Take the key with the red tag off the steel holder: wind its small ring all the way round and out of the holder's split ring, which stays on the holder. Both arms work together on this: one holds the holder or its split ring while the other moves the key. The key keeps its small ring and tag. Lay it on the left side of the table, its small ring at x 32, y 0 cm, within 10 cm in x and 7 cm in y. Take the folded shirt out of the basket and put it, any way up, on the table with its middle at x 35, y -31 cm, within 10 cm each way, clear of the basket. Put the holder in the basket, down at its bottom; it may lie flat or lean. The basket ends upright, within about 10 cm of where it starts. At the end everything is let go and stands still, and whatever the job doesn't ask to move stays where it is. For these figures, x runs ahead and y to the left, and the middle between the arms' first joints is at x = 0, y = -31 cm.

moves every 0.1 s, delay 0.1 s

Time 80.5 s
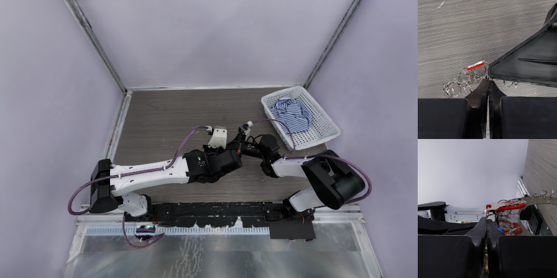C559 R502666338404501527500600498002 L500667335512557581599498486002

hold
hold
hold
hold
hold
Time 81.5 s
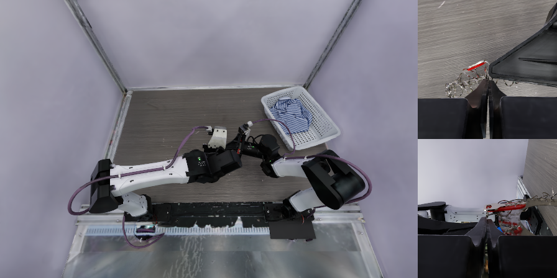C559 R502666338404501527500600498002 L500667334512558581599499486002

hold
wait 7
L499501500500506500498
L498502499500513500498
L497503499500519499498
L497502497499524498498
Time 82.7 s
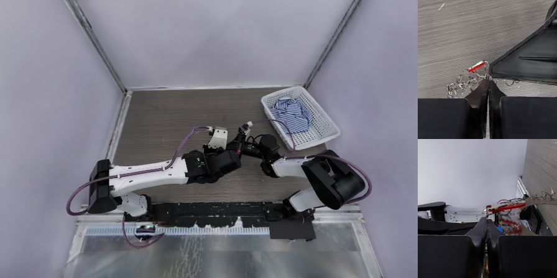C559 R502667338404502528501600497002 L499668334515557581598501481002

R500498500 L500500498498526498498
R500498500 L502499498499528498498
L502499499500528499498
L501499498500528499498
L501499498500522500498
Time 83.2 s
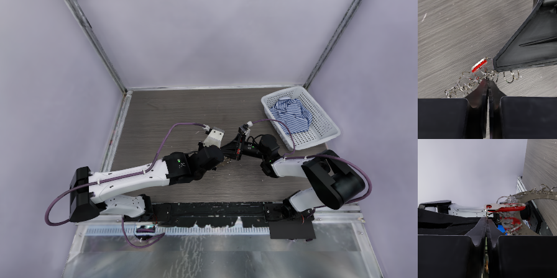C559 R502666338404502528501600497002 L498668334537558573590498456002

L502500498501515500498
L502500498501510500498
L502501498501506499498
L502501498500505498498
L502501498500504497498
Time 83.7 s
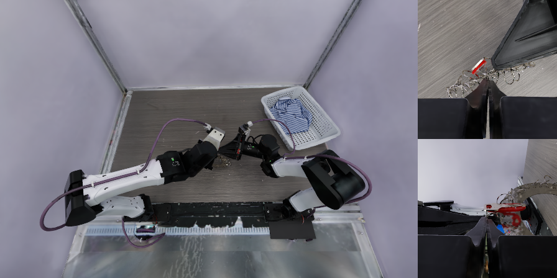C559 R502666338404501528500600498002 L498668335544558568584501445002

L502500498499504497498
L501501498499503498498
L501501498
L501501498
L501501498
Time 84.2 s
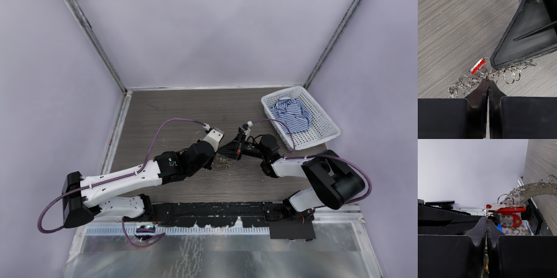C559 R502666338404501527500600498002 L498668335548557567582499443002

hold
hold
hold
hold
hold
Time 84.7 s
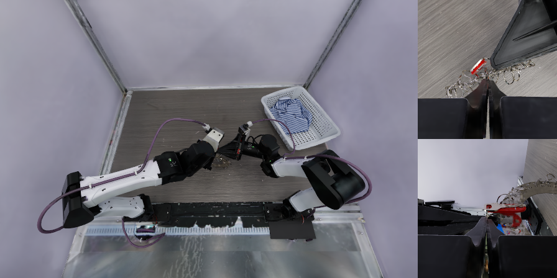C559 R502666338404501527500600498002 L498668335548557567582499442002

hold
hold
hold
hold
hold
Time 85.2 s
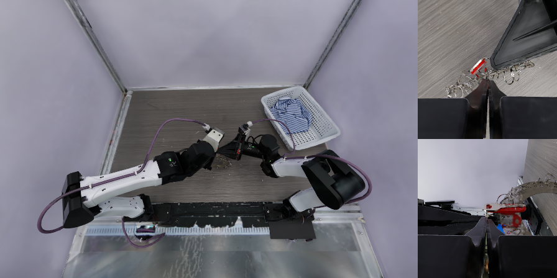C559 R502666338404501527500600498002 L498668335548557567582499442002

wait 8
L500501501
hold
L499501502
L499501502
L498501503
L498501502
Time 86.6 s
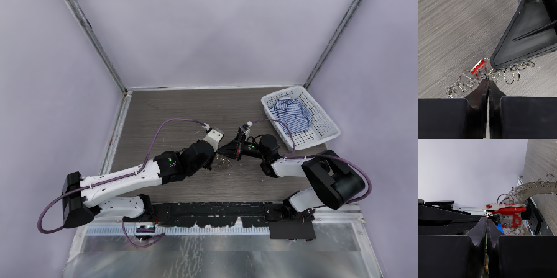C559 R502666338404501527501600497002 L498668335548557566582498442002

L498501502
L497501503
L496500502
L496500502
L497500502
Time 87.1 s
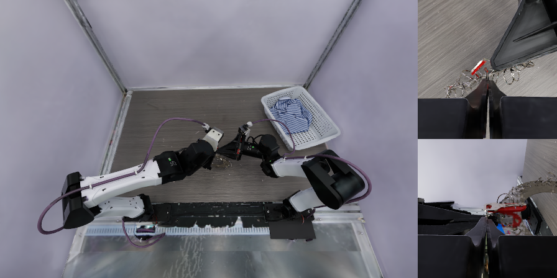C559 R502667338404502527501600497002 L498669335549557566581497442002

L497500502
L497500502
L497500502
L497500502
L497500502
L497500502
L497500502
L497500502
L497501501
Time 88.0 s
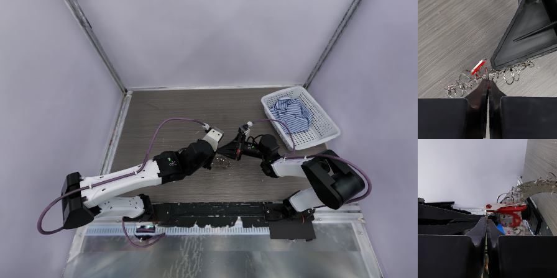C559 R502666338404502527501600497002 L498668335549557566581497442002

L497501501
L497501501
L497501501
L498501501
L497501501
L498501501
L498501501
L498501501
L498501501
L498501501
L498501501
L498501501
L498501501
L498501501
L498501501
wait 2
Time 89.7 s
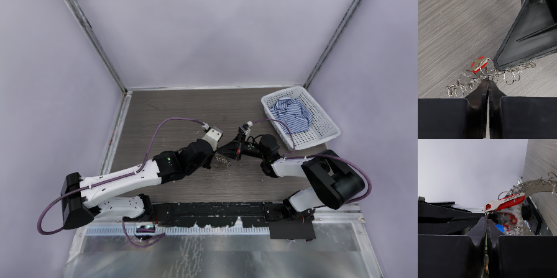C559 R502666338404501528501600497002 L497668336548557566582498442002

L502500497
L502500497
L502500498
L502500498
L502500498
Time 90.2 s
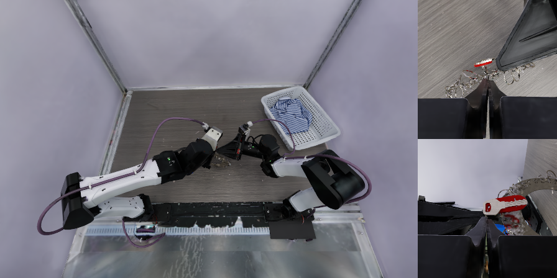C559 R502666338404501528501600497002 L497669336548557567582498443002

L502500498
L501500498
hold
hold
hold
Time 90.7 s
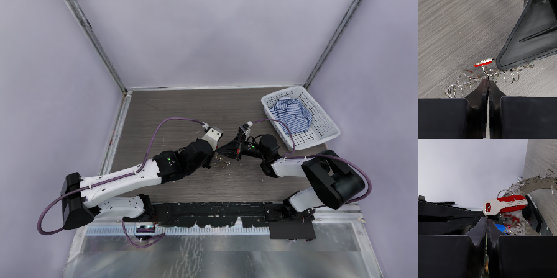C559 R502666338404501528501600497002 L497669336548557567582498443002

hold
hold
hold
hold
hold
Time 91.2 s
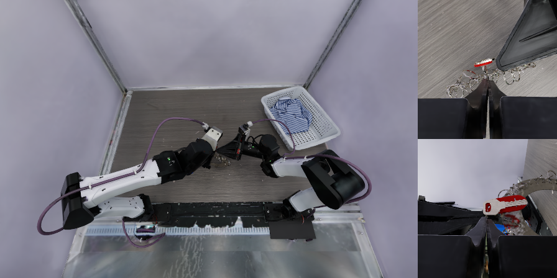C559 R502666338404501528501600497002 L497669336548557567582498443002

hold
hold
hold
hold
hold
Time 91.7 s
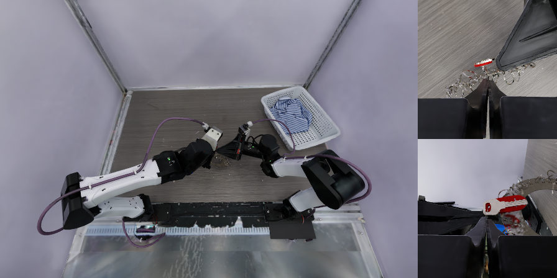C559 R502666338404501528501600497002 L497669336548557567582498443002

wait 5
R500500500500498500499 L501500500500508500498
R500500500500496500499 L500499501500516500498
R500500501500495500499 L501499501500524500498
R500500503500495500499 L502499502501528500498
R500502503499494499499 L503500502501530500498
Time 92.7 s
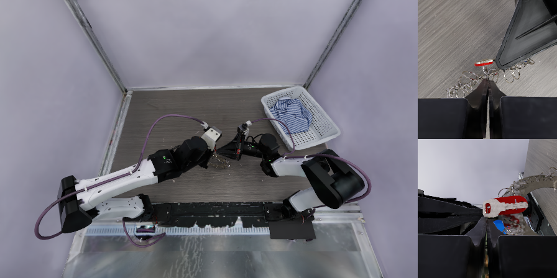C559 R501665337403501524500600498002 L496668335556558559574497433002

R501504502499494499499 L504501501502532501498
R500504502499494499499 L504501500502533500498
R500504501499493499499 L504500500502533500498
R500504500499495499499 L505500499502525500498
R501504500499496499499 L506500499501518500498
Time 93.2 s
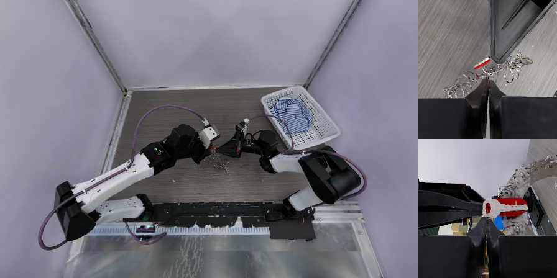C559 R501665338402501517500600498002 L496667336572557538548497413002

R501503500 L506500499501511500498
R501502502 L505499501500506500498
R500502504 L505498502500504499498
R500502504 L505498503
R500501504 L504498503
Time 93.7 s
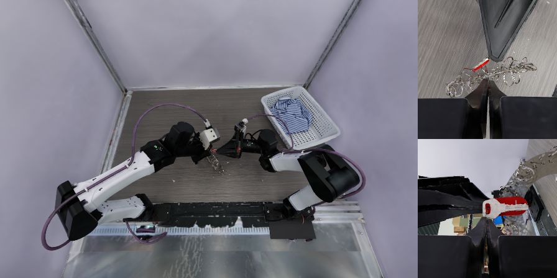C559 R501666337401501514501600497002 L496668336575558531539499408002

R500501503 L504497501
L504496500
L503496500
L503497500
L503497500
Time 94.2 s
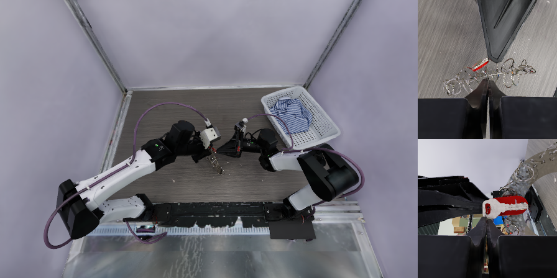C559 R501666337401501514501600497002 L497668336575558530538498408002

L503497500
L502497500
L502497501
L502497501
L502497501
L502497501
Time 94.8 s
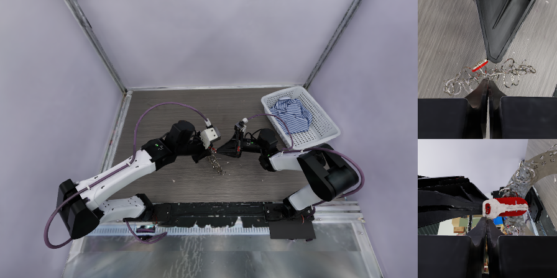C559 R501666337401501514501600497002 L497668336576558530538498407002

L501497501
L501497501
L502497501
L502497501
L501497501
L501497501
L501497501
L501498501
L501498501
L501498501
L501498500
L501498501
R500501500499497500499 L500498501501508500498
R500501501499494500499 L500498502501516499498
R499501501499491500499 L500498502500524499498
R500502498499488499499 L501499499500529500498
R501503493498486499499 L502500494500533501498
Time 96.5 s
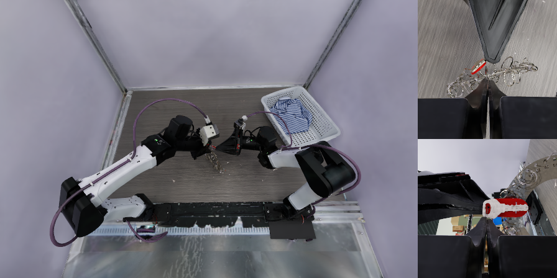C559 R501665340401500512500600499002 L497667339579557522528498404002

R501504489498484499499 L502501491500535501498
R501505488497483499499 L500503489500535501498
R501505487496482498499 L499504488499535500498
R501504487496485498499 L499503486499527499498
R501504485496488498499 L499501485499519499498
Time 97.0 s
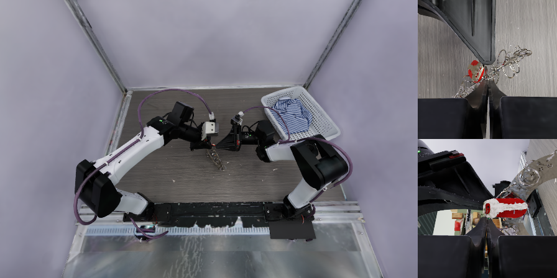C559 R501665342400500502500600500002 L498667342581558495495499400002

R501504485496491498499 L498502484499511499498
R501504486496492499499 L498502486498507500498
R501504488496493499499 L498502488497505500498
R501505488496494498499 L498502488496504501498
R501504490496495498499 L498502490496503501498
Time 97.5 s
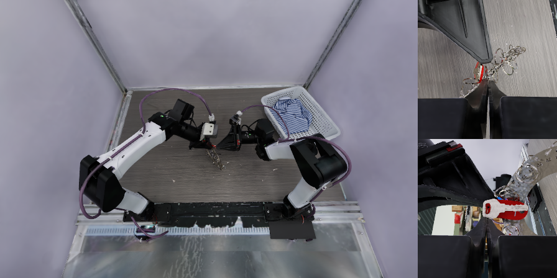C559 R501665341400500497500600501002 L498667340581557488484501401002

R500504492496496498499 L499502492497502501498
R501504495497498499499 L499501495
R501503498 L500500498
R501502499
R501502500
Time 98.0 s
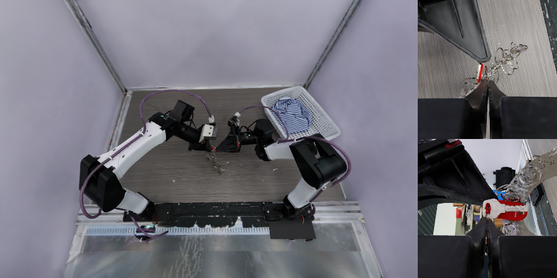C559 R501665339400500492500600499002 L498668338581557484482498402002

R501502500
R501502501 L501499502
R501502501 L501499502
R500502501
R500502501
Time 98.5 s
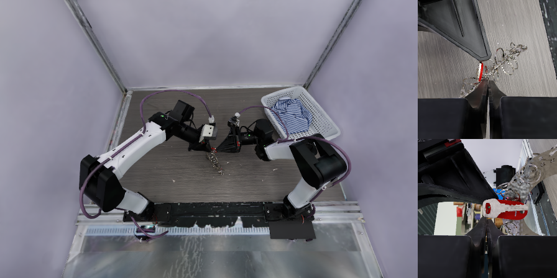C559 R501665338400500492500600498002 L497668337580557483482497402002

R500502501
R500502501
hold
hold
hold
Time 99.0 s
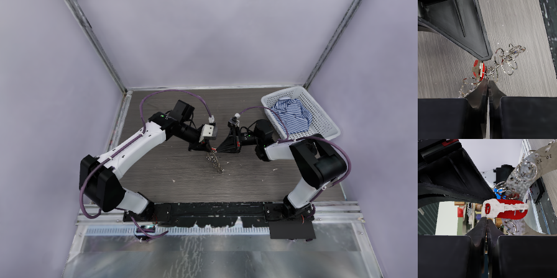C559 R501666338400501492501600497002 L497667337580557483482497402002

hold
hold
hold
hold
hold
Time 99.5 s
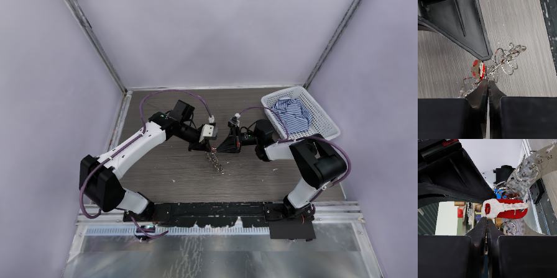C559 R501666338400500492501600497002 L497668338580557484482498402002

hold
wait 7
L500500500500500500514
L500501500500500500506
L498501500500500500506
R500498500 L495504499
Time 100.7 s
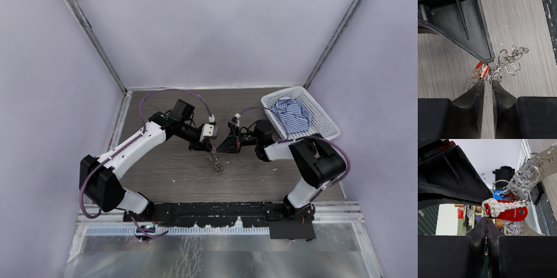C559 R501667338400501493501600497002 L498667339581557485482500402009

R500496500 L495505499498500501515
R500496500 L494505499498500501514
R500496500 L495505500498500501510
R500497500 L495505500497500501500
R500496500 L497505499497500501500
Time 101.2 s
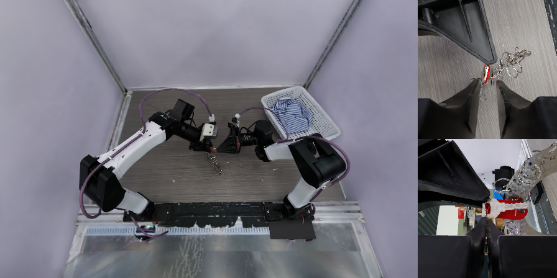C559 R501667338400501493501600496002 L498666339581556486482501402021

R500497500 L498506498497500502500
R500497501 L497506498497500502500
R500497501 L496506497497500502500
R500497501 L496507496496500502500
R500497500 L495507496496500502500
